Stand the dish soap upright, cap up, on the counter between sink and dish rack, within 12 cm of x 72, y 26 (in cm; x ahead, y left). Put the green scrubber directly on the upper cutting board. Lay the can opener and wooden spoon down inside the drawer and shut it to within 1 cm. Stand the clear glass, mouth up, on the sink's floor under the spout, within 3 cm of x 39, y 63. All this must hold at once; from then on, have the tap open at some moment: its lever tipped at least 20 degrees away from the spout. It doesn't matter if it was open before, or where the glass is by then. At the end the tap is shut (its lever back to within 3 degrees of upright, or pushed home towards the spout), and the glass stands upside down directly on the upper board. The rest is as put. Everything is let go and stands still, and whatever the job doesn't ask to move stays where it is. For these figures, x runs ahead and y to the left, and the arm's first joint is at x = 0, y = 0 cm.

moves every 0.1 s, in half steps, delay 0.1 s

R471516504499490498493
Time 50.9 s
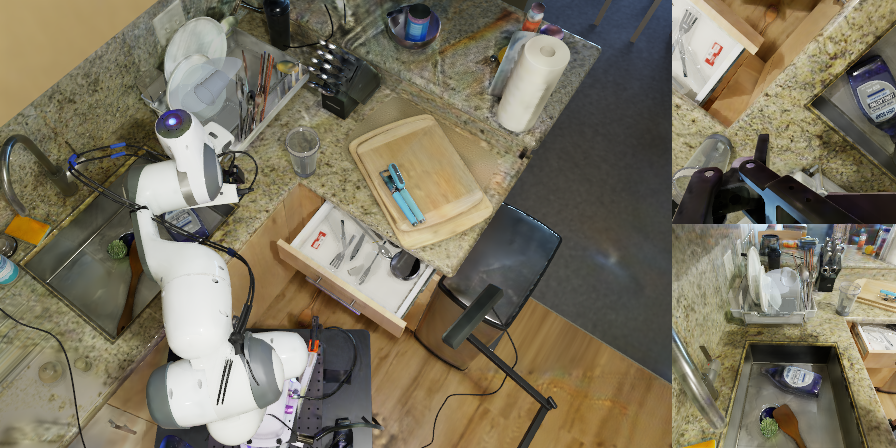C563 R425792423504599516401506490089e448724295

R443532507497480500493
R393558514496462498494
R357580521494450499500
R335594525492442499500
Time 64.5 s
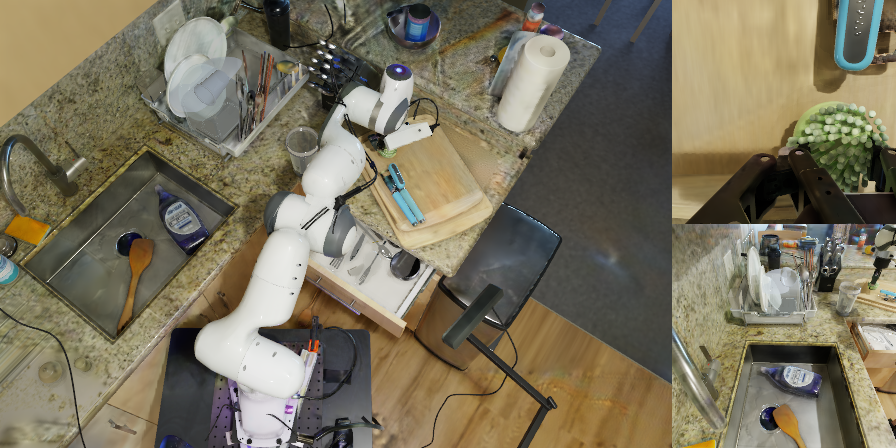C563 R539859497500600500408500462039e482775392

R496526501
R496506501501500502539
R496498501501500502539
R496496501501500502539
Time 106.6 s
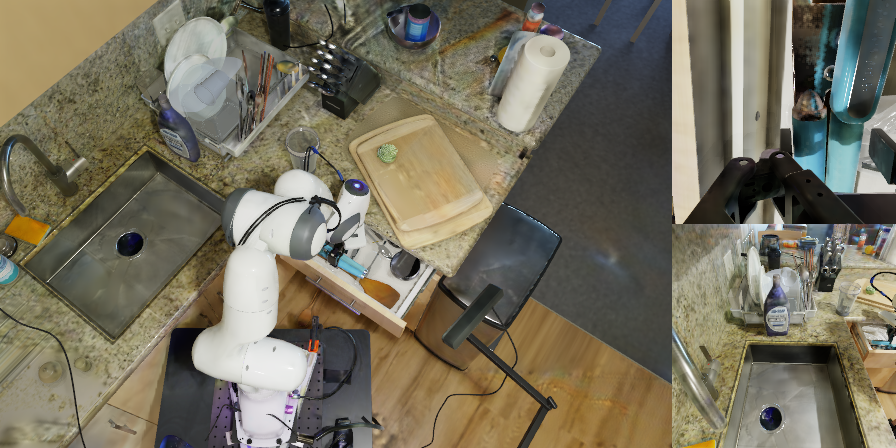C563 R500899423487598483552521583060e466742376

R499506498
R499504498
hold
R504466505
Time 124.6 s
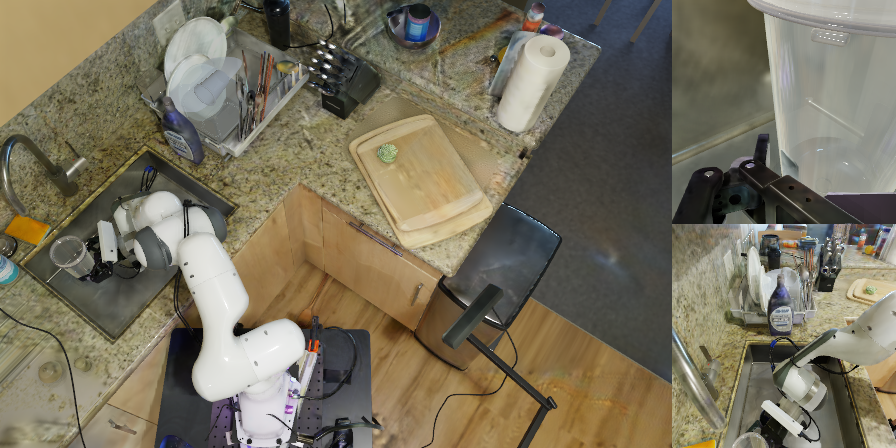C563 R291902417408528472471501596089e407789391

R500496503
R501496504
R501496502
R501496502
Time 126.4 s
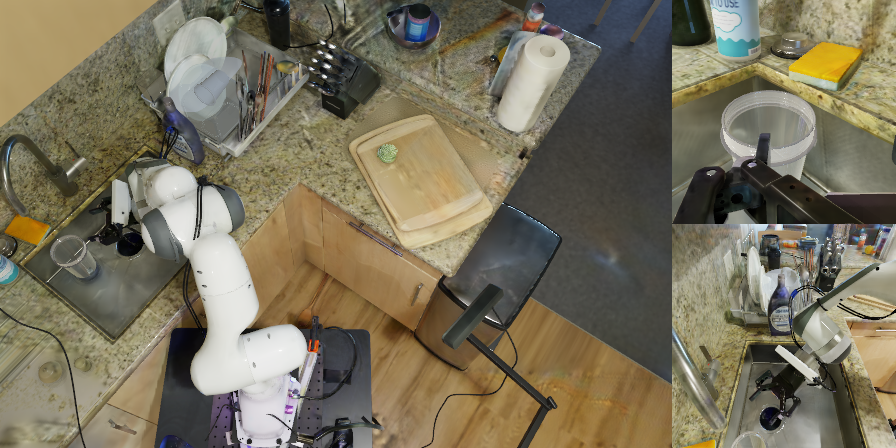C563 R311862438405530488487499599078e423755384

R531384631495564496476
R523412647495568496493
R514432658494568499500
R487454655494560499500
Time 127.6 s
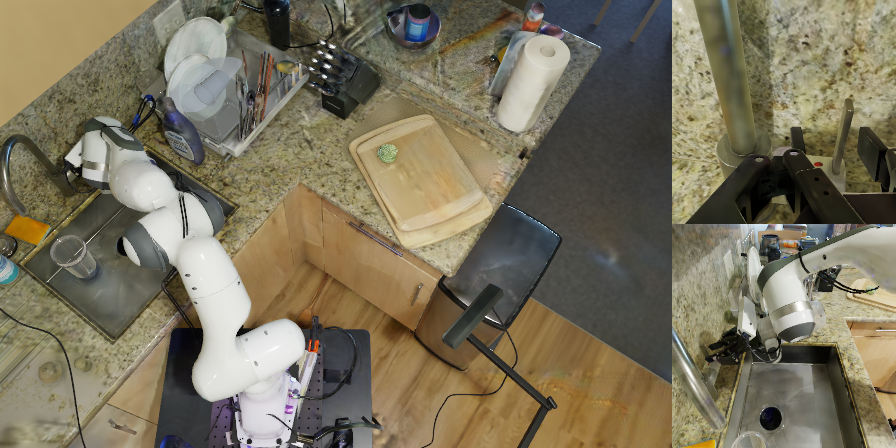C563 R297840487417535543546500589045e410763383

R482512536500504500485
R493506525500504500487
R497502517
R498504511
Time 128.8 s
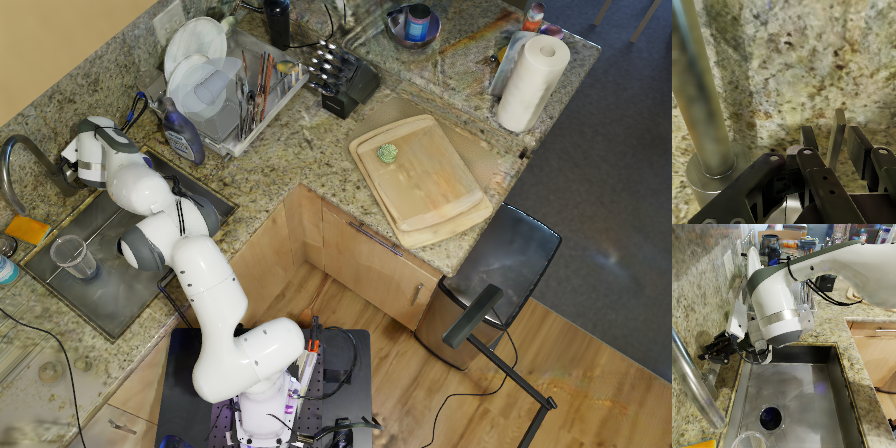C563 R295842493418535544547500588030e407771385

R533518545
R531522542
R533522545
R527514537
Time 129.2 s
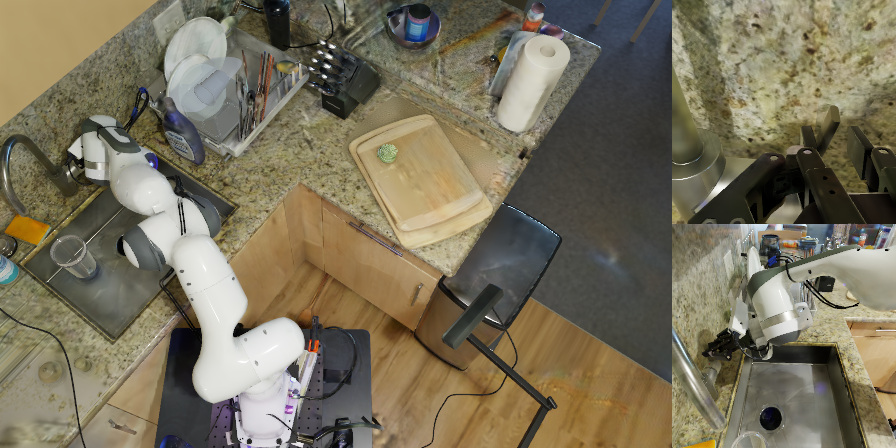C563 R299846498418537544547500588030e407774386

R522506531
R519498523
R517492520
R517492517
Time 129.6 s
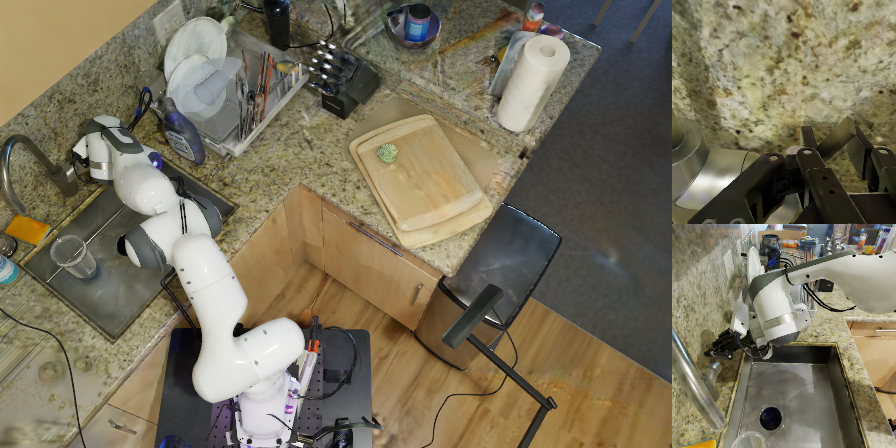C563 R299848499418536544547500588030e407776387

R517492517
R517494513
R514496509
R513498508
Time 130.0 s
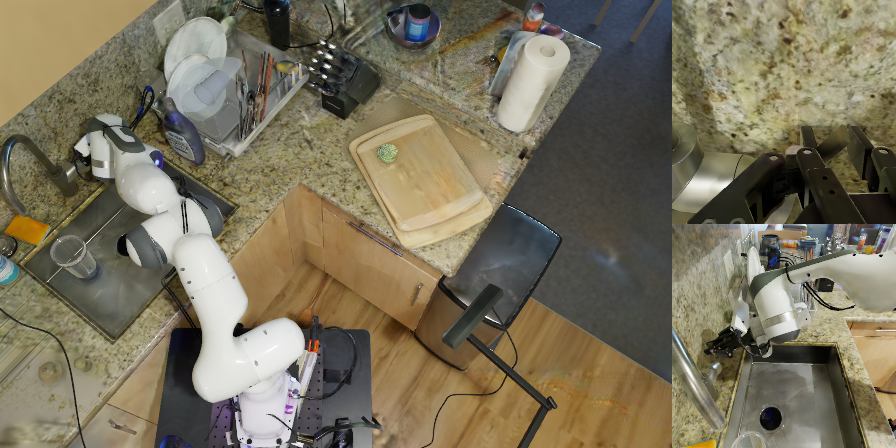C563 R300847500417535544547500588031e407776388

R513500508
R513500508
R513500508
R512502506
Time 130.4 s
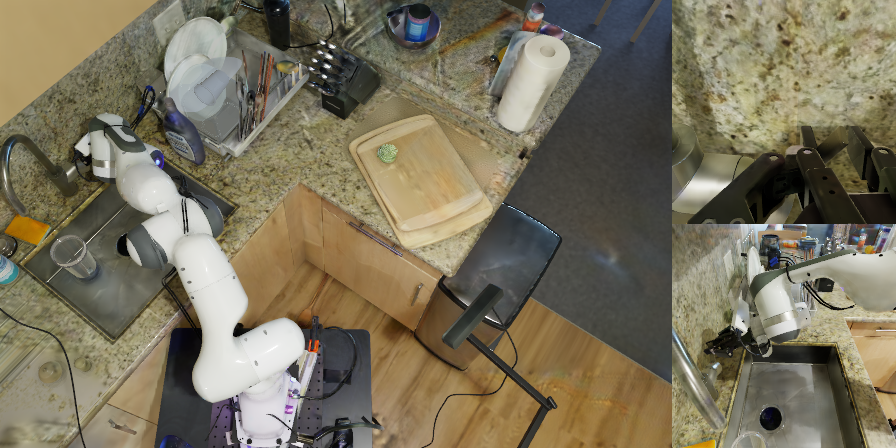C563 R300847500417535544547501588031e407776388

R512502506
R512502506
R500498490
R488492474
R475482456
R463472440
R453466425
R449466416
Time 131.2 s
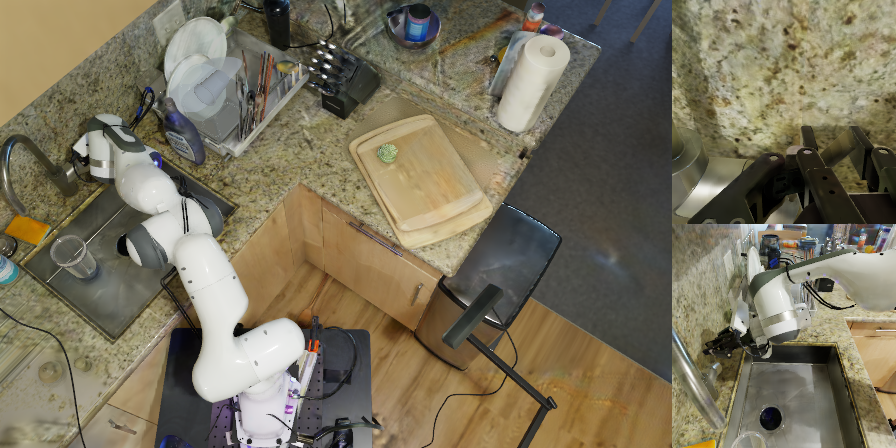C563 R298845499418534545548501588031e407775387

R446472406
R440478398
R440488395498494497500
R443496395498494497500
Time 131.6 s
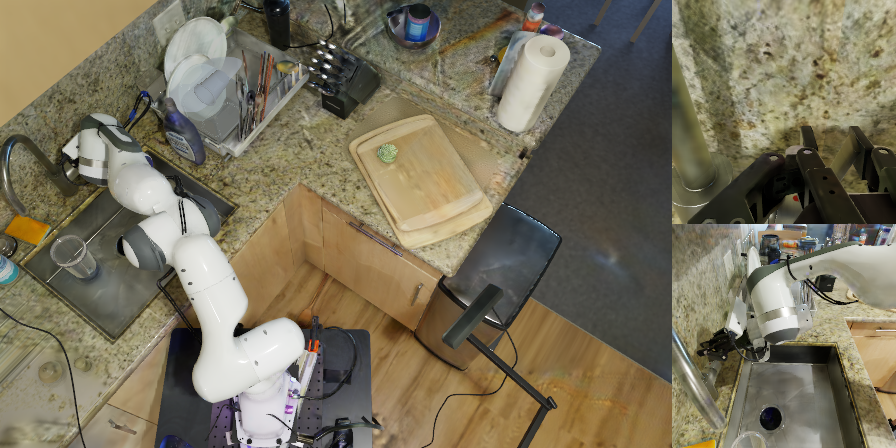C563 R294841495418533547550500587031e406773385

R454502410496494495500
R467504425498494494500
R492506459498494497526
R510506483498494497526
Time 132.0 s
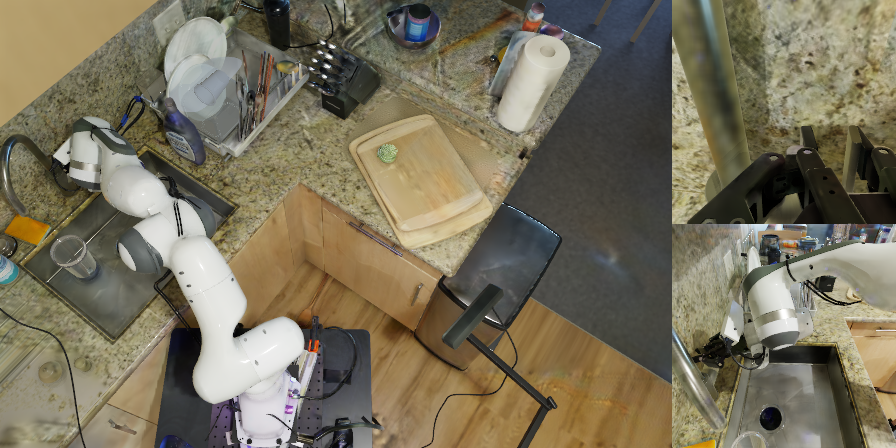C563 R291840490418533546549500587031e405771384

R516506495498494497524
R522500506499494498510
R509498496
R494500482497494500500
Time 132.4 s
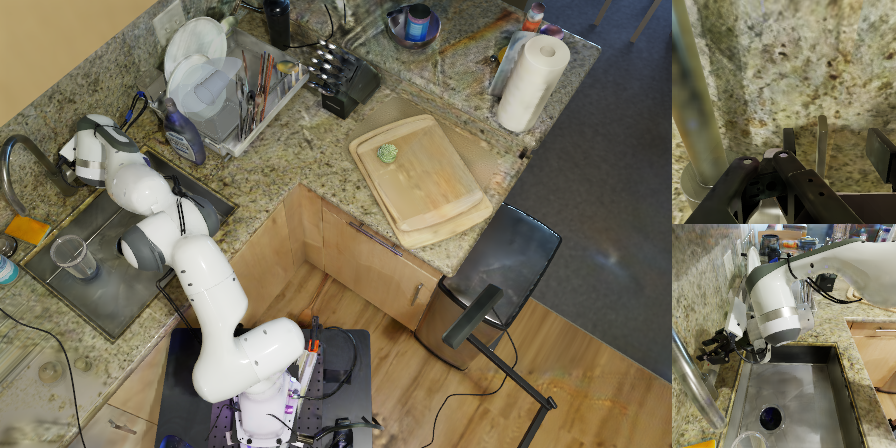C563 R296840495418534547549499587056e407771385

R513500453496494501500
R536498431496494501500
R576498390496486501500
R609490358498478501500
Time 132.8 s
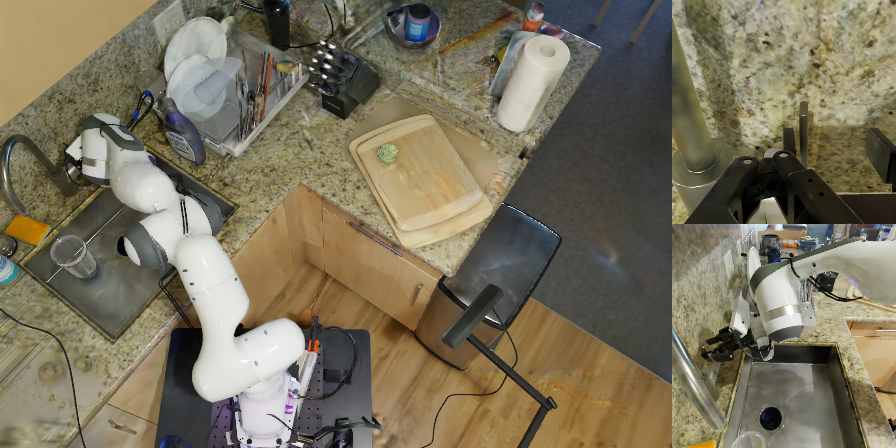C563 R300843493418535545548500588056e411766385

R603498313500456503533
R588510279500440503532
R561532255500426503531
R540550247500420503517
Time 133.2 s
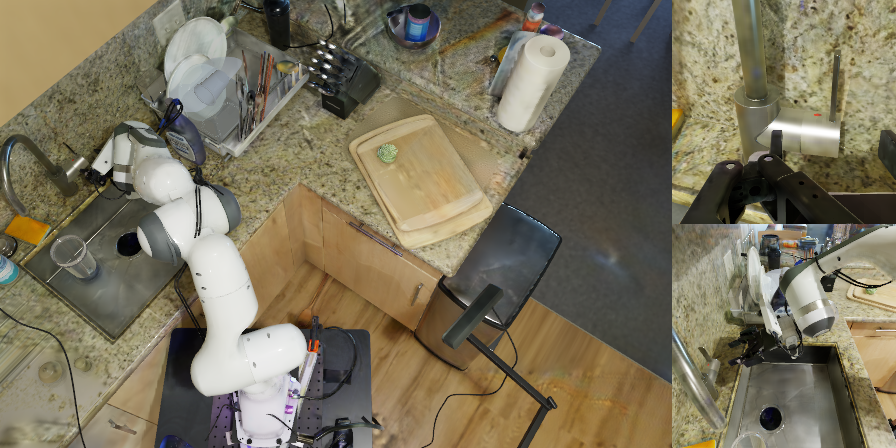C563 R312844477410532528530500595079e422755383

R523574260498422504500
R514590282498428504500
R501616318501440504500
R493640352502450506500
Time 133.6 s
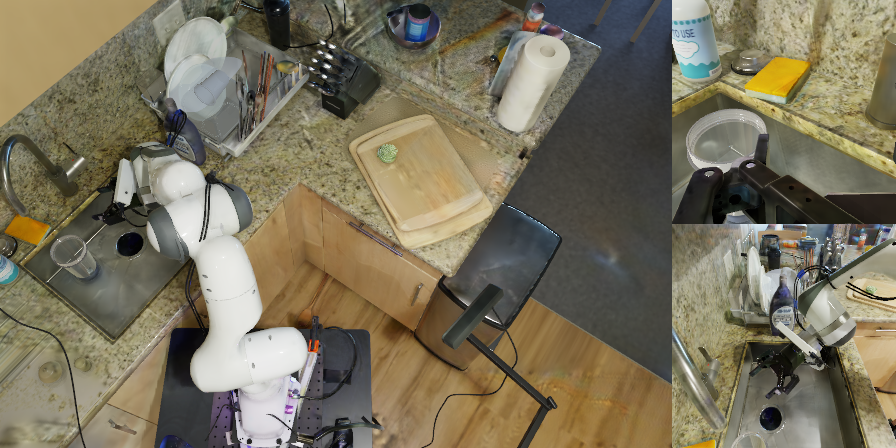C563 R317856445405531491492502600089e427752383

R480664391503464508500
R471682420502474509500
R461680447503484508500
R456672463503490508500
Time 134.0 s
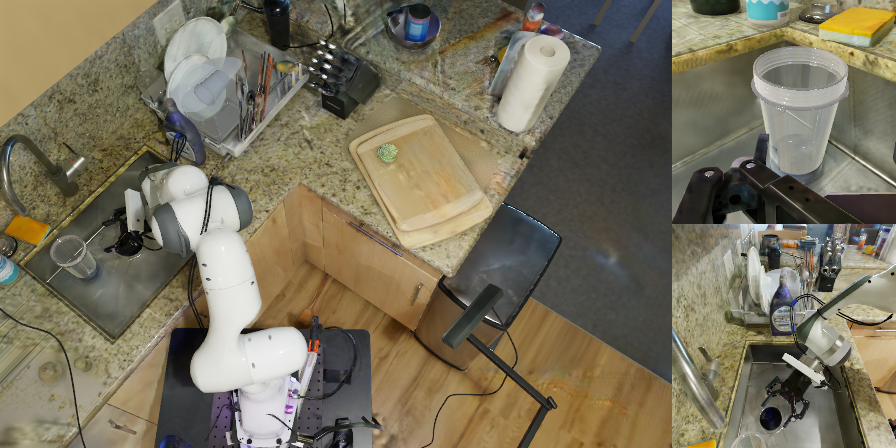C563 R318879430408530475475503597089e425765391

R458630474504492505500
R463592480504494505500
R469544485505494504500
R476512488505494504500
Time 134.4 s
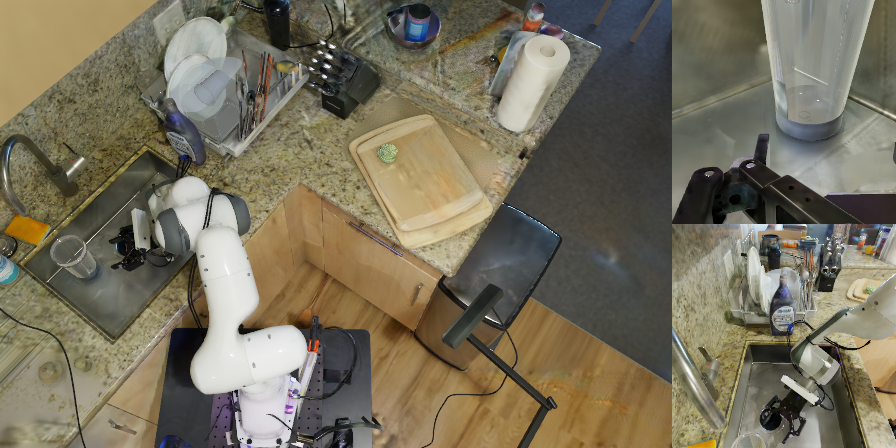C563 R315901427408529474474503596089e421783396

R482494486507494502500
R484488482504494502500
R486490478504492502500
R487492475504492502500
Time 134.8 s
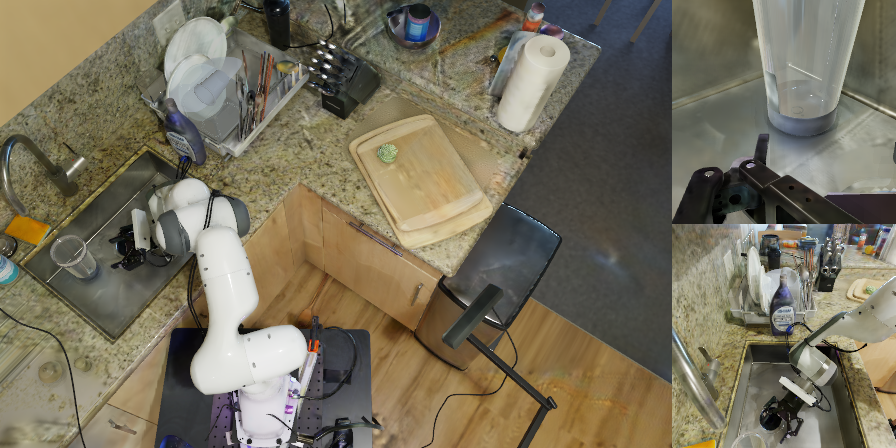C563 R314902428408528474473502596089e420786397

R489494478503494500500
R493494483
R498494491
R503492500
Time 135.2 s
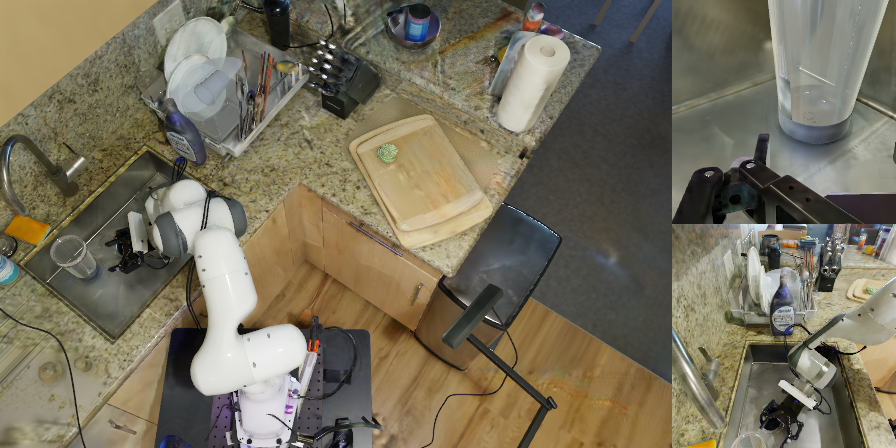C563 R312902425408528471471501596089e418785396

R505492504
R507494502
R504496499
R502498496
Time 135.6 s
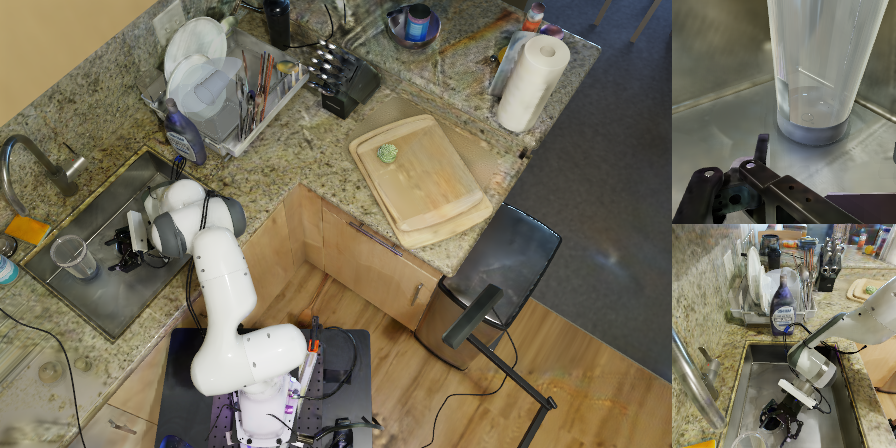C563 R312902426408528471470500595089e418785396

R502498496
hold
hold
hold
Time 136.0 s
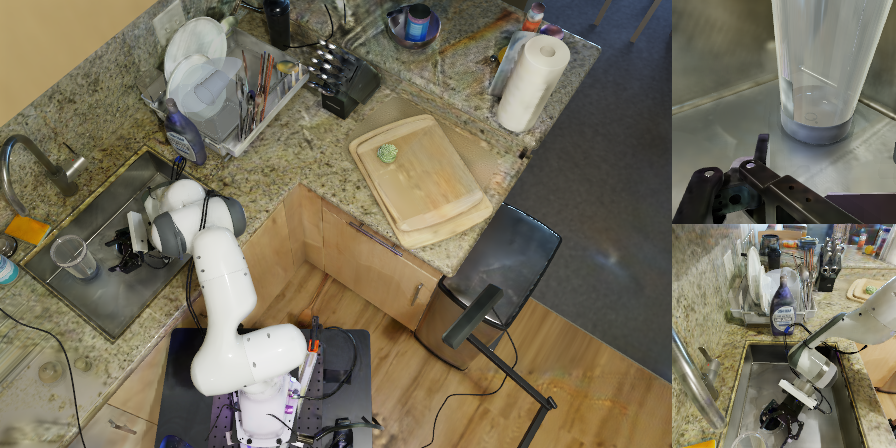C563 R313902425409528471470501595089e418784396

R500498503
R500498503
R500498503
R498498504
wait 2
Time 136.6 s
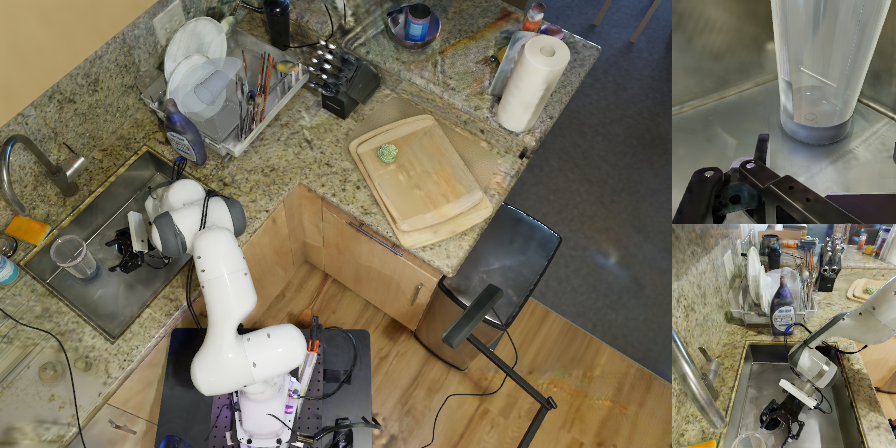C563 R313901425408528471471501596089e418784396

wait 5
R481504494
R459506488
R439510481
R425518478
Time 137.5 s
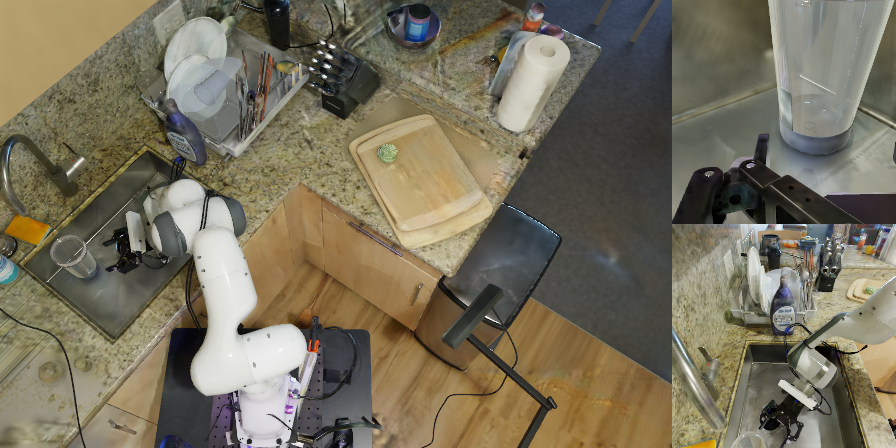C563 R310900424408527472471501596089e418784396

R421524481
R422528485
R430530492
R438530496
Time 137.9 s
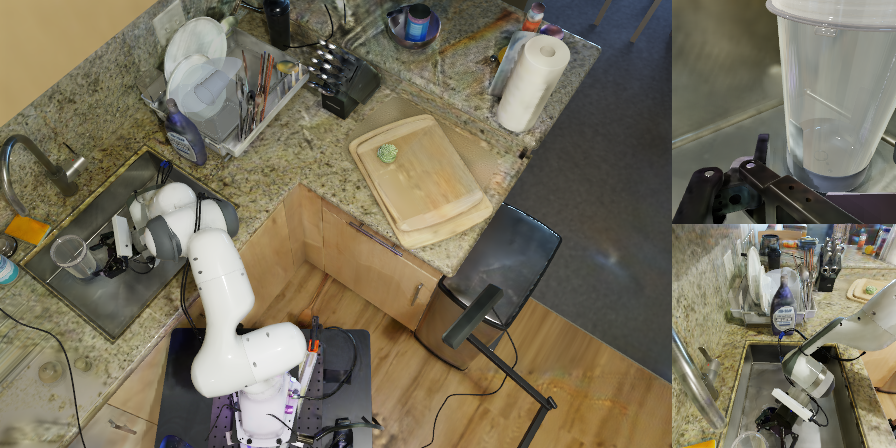C563 R301899420408527471470500595089e414785394

R446528500
R450528502
R462526506
R470526507
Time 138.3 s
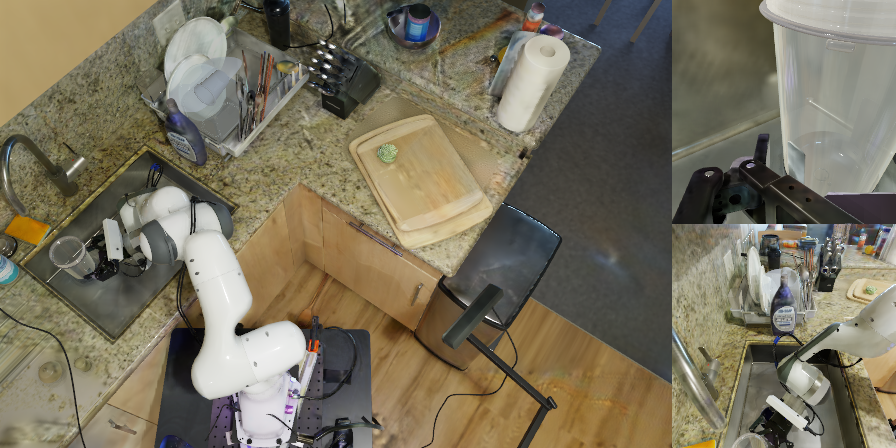C563 R295899418408527471470499595089e411787393

R477526509
R483524510
R483524510
R484520509
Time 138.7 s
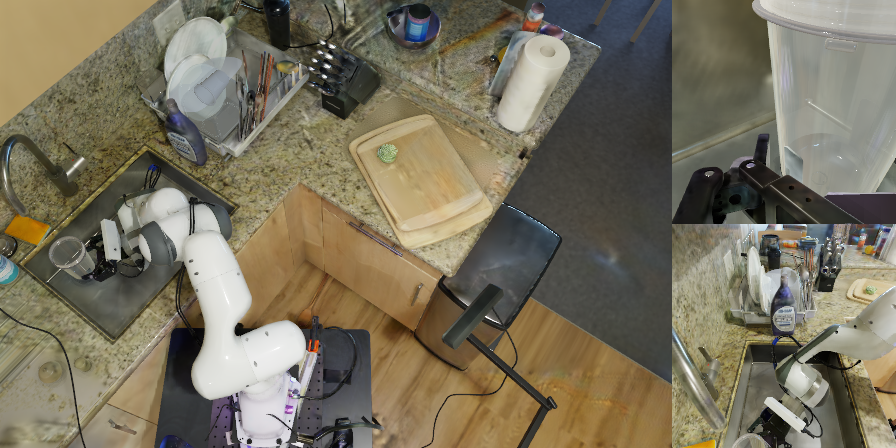C563 R294900418408527472470500596089e410788392

R488516507499500498460
R494508505502500499460
R498502504502500499460
R504500502502498499460
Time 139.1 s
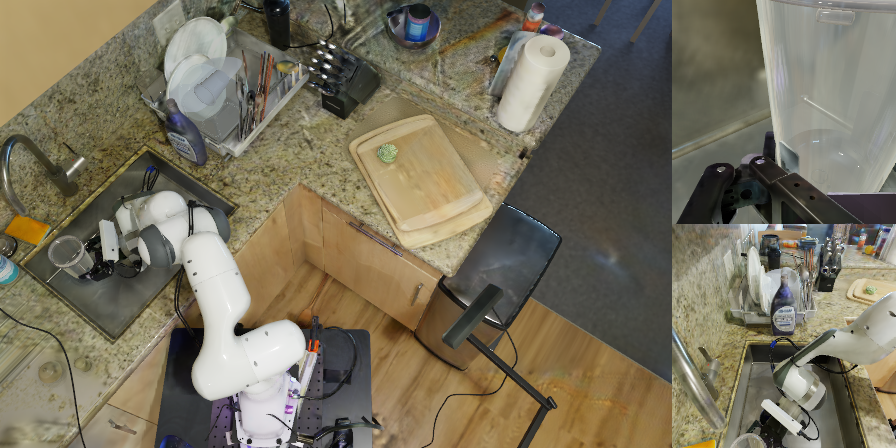C563 R291902419408527472471501596080e408791392

R507500500502498499460
R507500500502498499460
R506500498
R506500498
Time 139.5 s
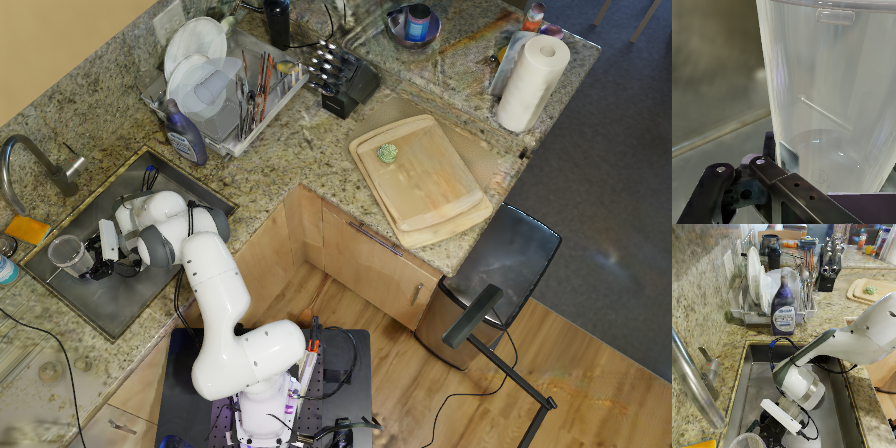C563 R291902420408528473472501596080e408790392

R505500496
R505500496
R522468499500500500490
R536436501
R562376504500504503490
R582318504499508506490
R602272504500510507490
R613252499502512509490
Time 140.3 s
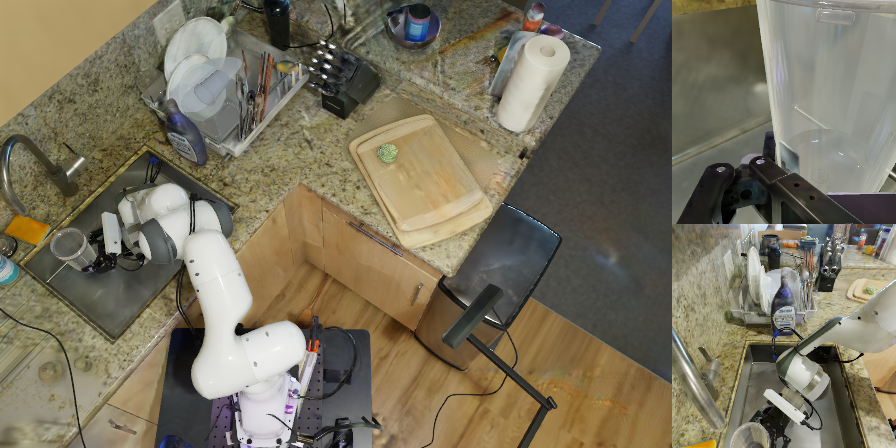C563 R297892423408528474473500596080e413780391

R631258493525508514490
R641272489545504517490
R655304491587496523490
R658334493616492529490
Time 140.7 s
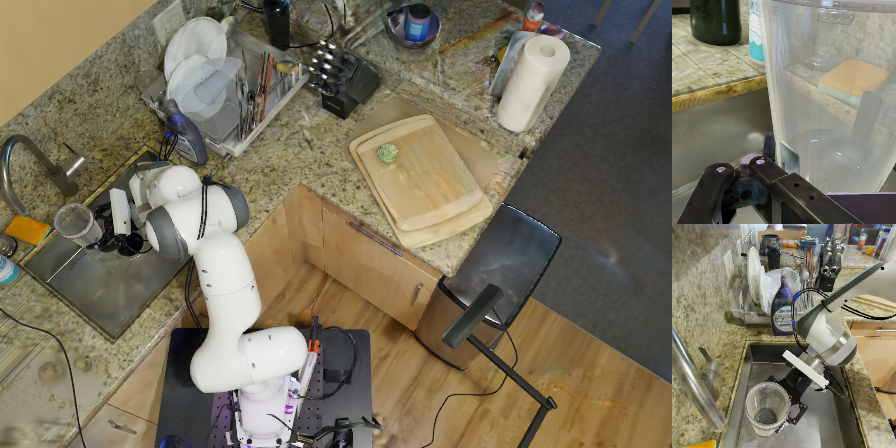C563 R317856428405526481475478594080e428751382

R619386487594494523490
R613414492599492524490
R573442488575494517490
R580442498594492523490
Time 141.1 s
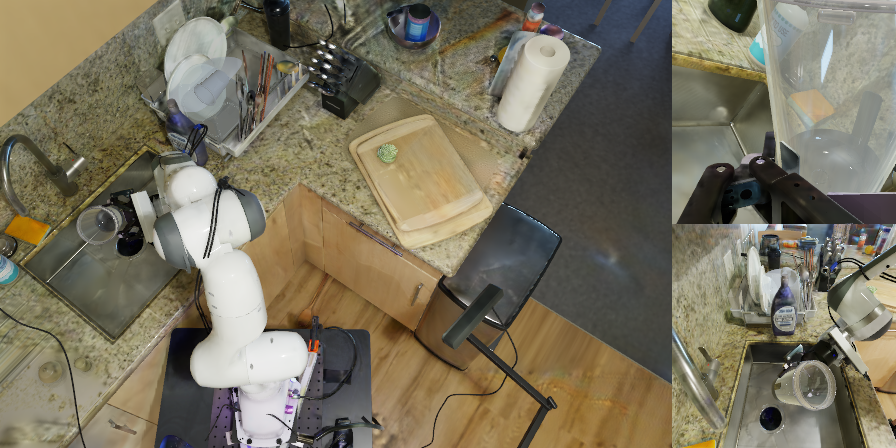C563 R333844429404525488475437573080e436737371

R559450499573496518490
R586440509594496520490
R571446505573498516490
R595436512596498516490
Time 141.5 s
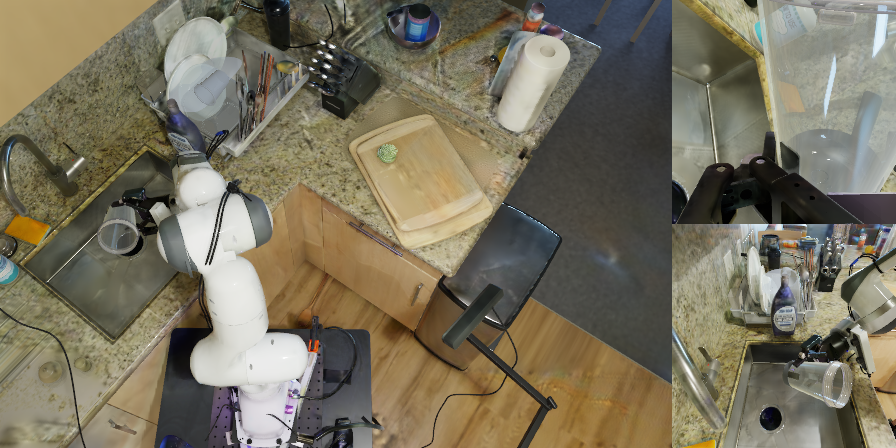C563 R344840431403522493477411540080e440734367

R574442506575500514490
R601438510595502512490
R580448504576504509490
R607444511596506509490
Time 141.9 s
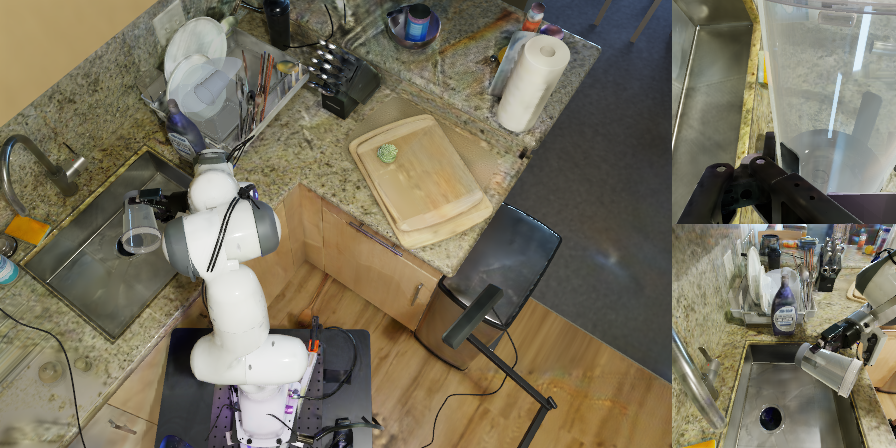C563 R357835435402518500482402499080e444731363

R582450504576504509490
R619446514599510507490
R647444521614514506490
R625450515595512505490
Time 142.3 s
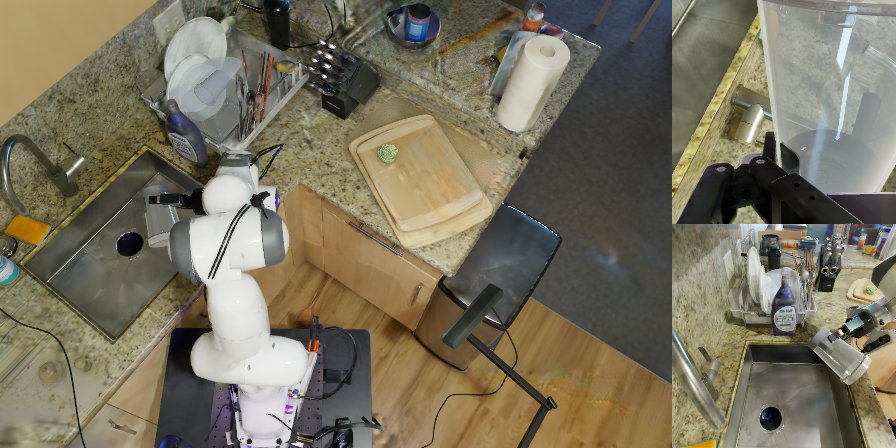C563 R375831439401513511483415450080e449728358

R649450517591520503490
R663454517590524498490
R689458518584532496490
R709462518571538495490
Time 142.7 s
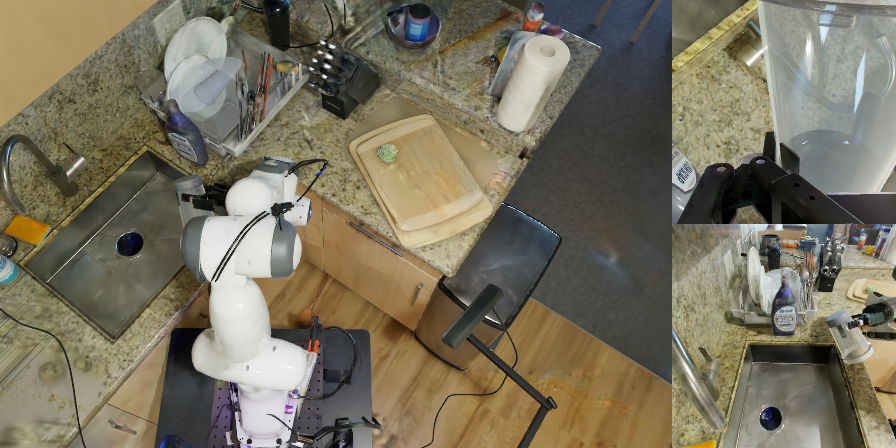C563 R397827445404506526476441423080e454727356

R715468513551544495490
R713474513538548494490
R707478512529550496490
R704478514525550497490
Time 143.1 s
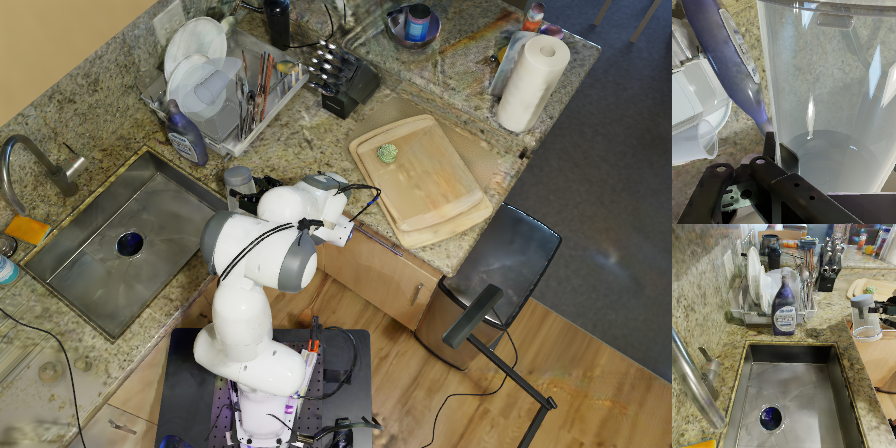C563 R432826450413500549454461420080e462727354

R685478516522548499490
R670480522521546502490
R625482522518536501490
R590488521516528501490
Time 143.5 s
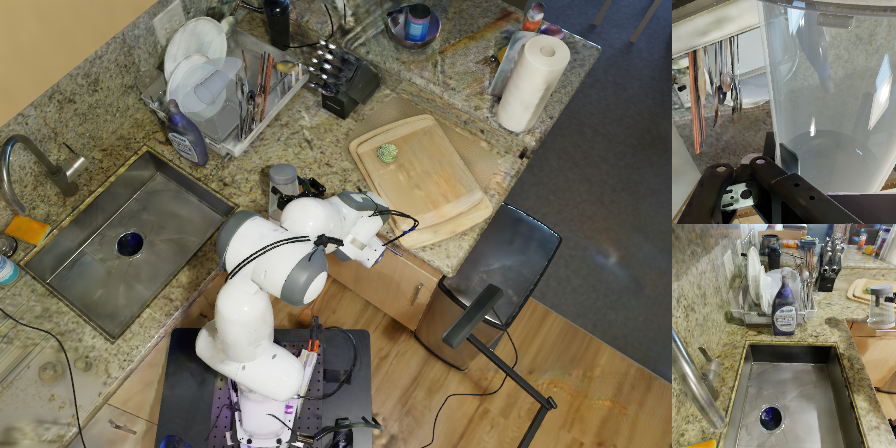C563 R461824452427498569435468430080e468727351

R549492519514516502490
R522494516511508502490
R508494514510504503490
R505492514510504503490
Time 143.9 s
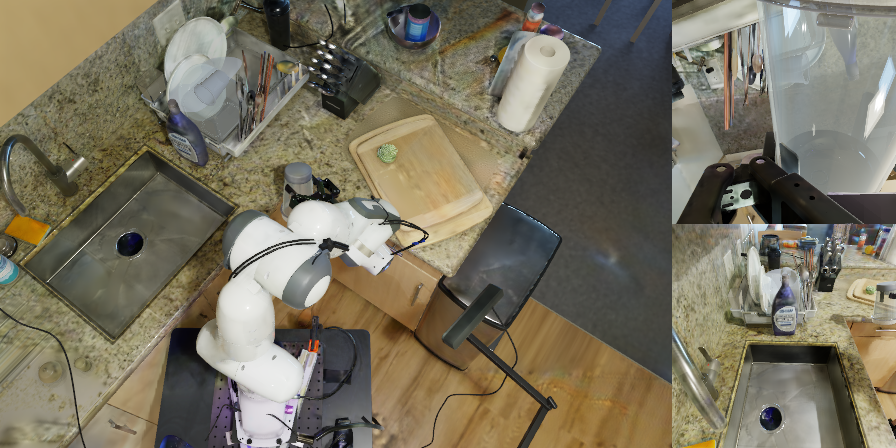C563 R469824453433497574430470435080e470728351

R504492512510504503490
R504490512510504503490
R503494510507504502490
R503498508
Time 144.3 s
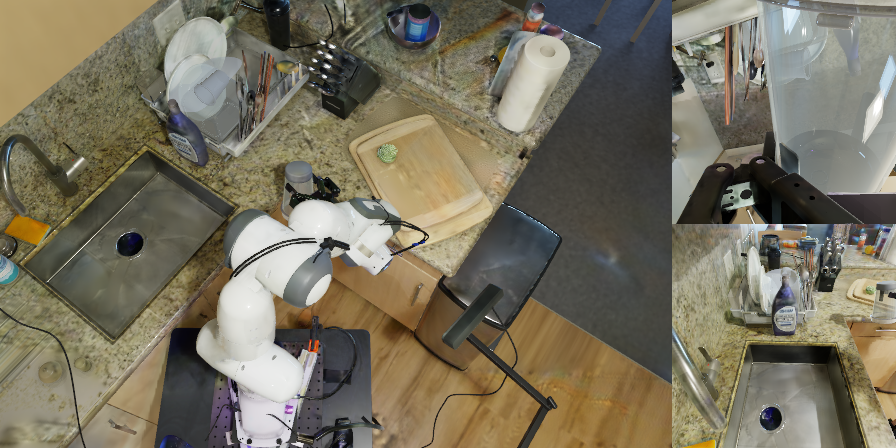C563 R469823454433494574430471435080e470728352

R502500503
hold
hold
hold
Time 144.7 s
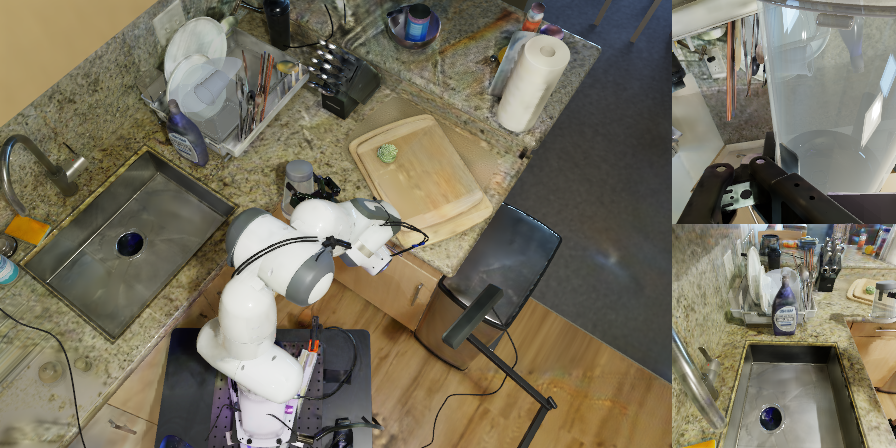C563 R470823454434493575429472435080e471729352

hold
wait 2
R531496502502510496490
R564496503504518495490
R618496505507534490490
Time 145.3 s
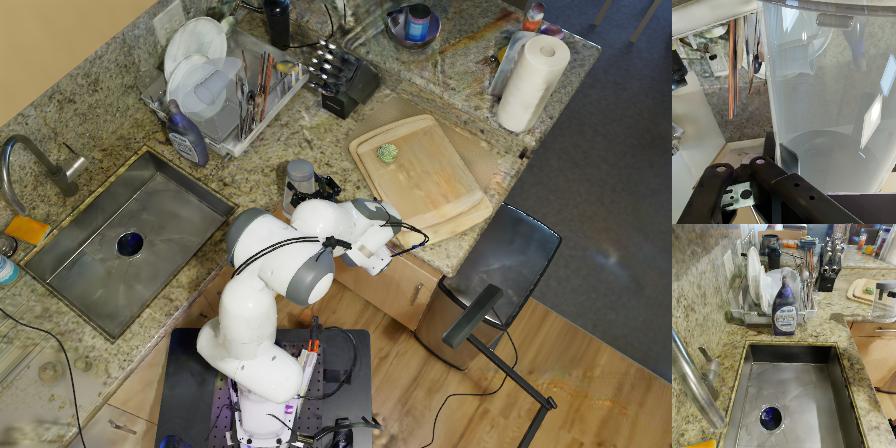C563 R472822455437492577427473437080e471729352

R660498505509546488490
R684500504509554486490
R691502504511556485490
R689506508511556485490
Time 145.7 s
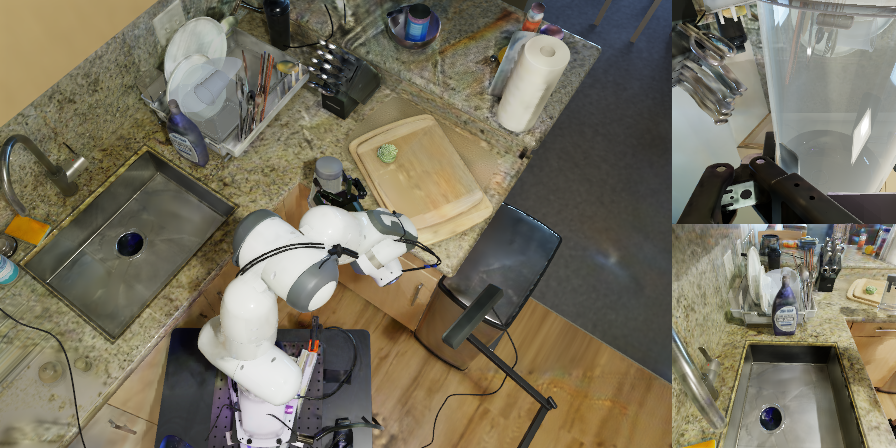C563 R494820456455489589414480454080e474729351

R686508510509554486490
R685514513508554484490
R685516513508554484490
R678524513507550485490
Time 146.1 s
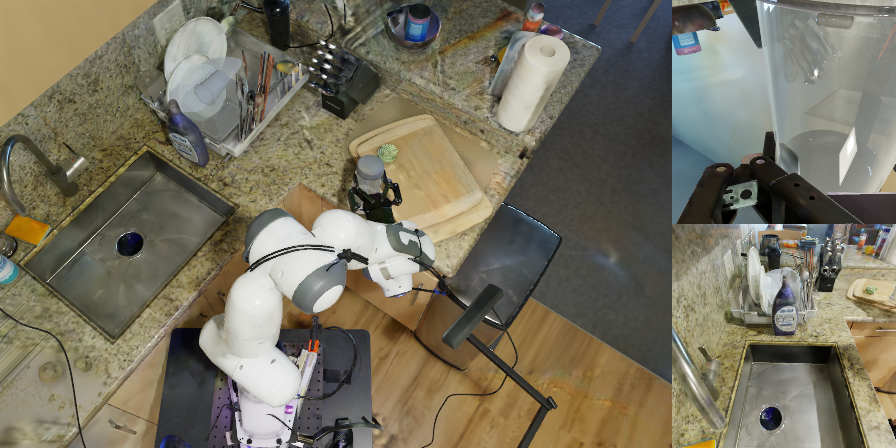C563 R527819457487483598402490485080e479732352

R668534513507546485490
R640550512505536489490
R614562510503528490490
R574564510501516494490e531556562
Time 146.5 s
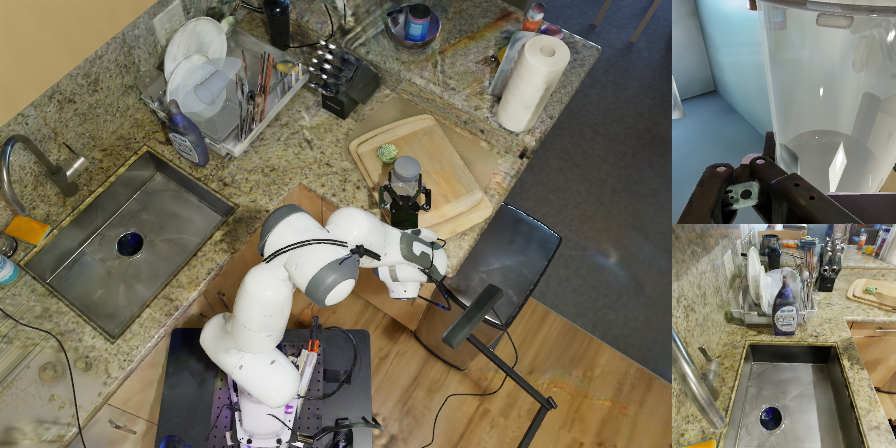C563 R550823458508480598400495508080e485737358

R547560510499508496490e521550559
R523550511
R507542512
R499524513
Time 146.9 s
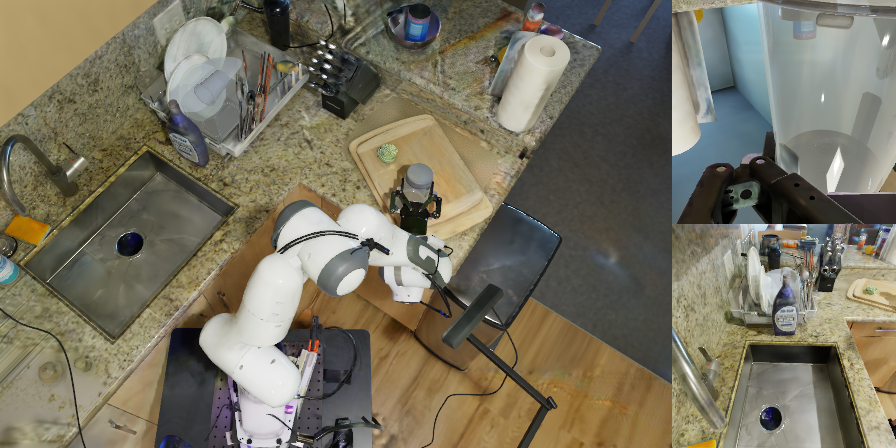C563 R556831457513479597401496512080e489743364

R497512510e491512524
R498504507e487506519
R495500506
R495502506
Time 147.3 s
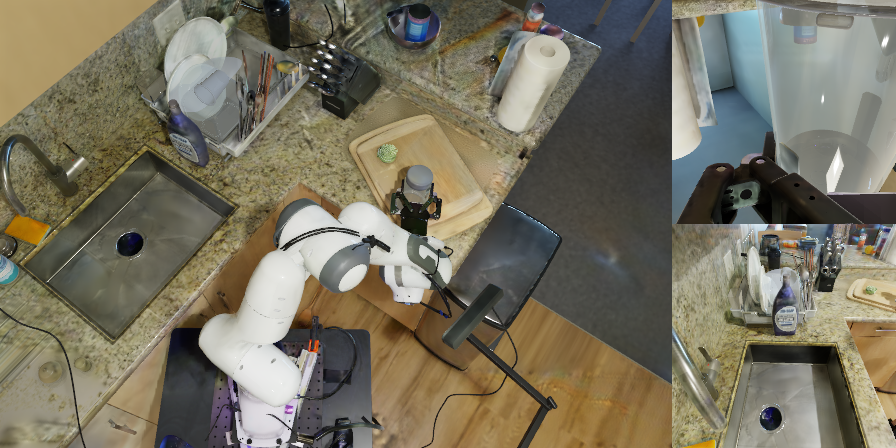C563 R556833458513479597401496512080e489745366

R495502506
R496502505500500500514
R498502504500500500509
R498502501501500502509
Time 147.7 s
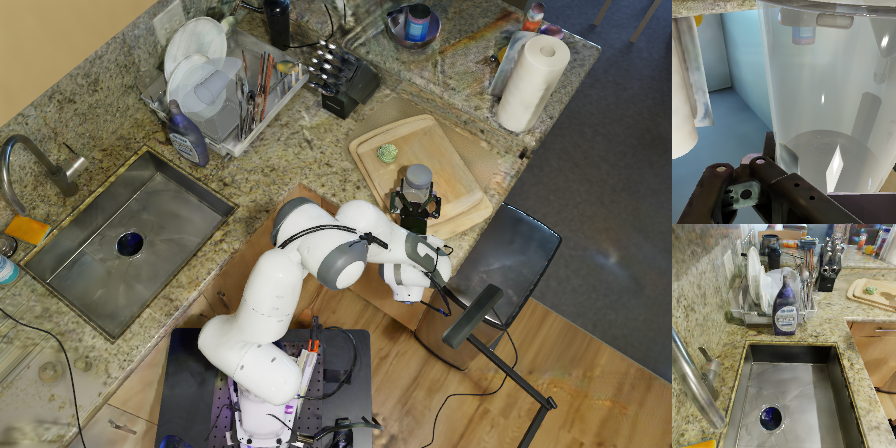C563 R556833459512479597401498512082e488745367

R499504498498500501505
R500504497
R500504497
R499504498
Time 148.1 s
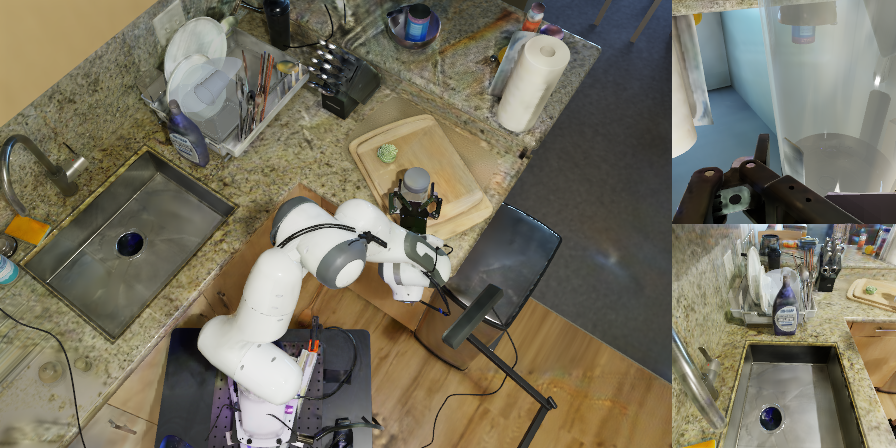C563 R556833459512479597401498512089e488745367

R500504500
R500504500
hold
hold
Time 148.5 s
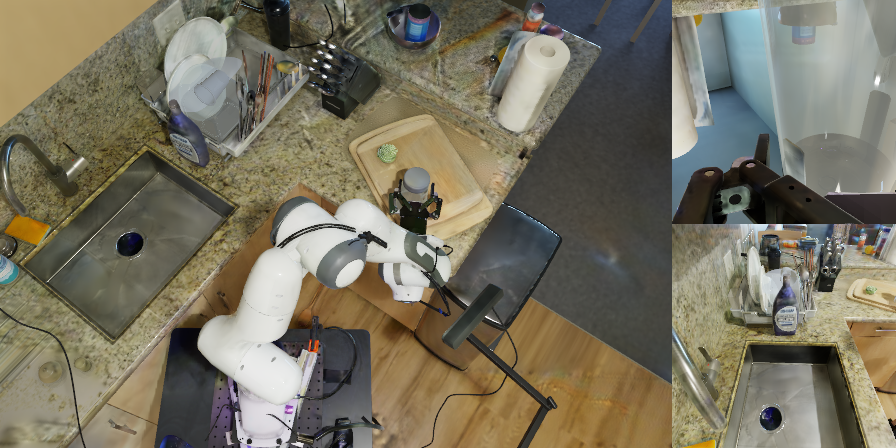C563 R556833459512479597401497512089e488745368

R497492485
R495482469
R492470452
R487458438
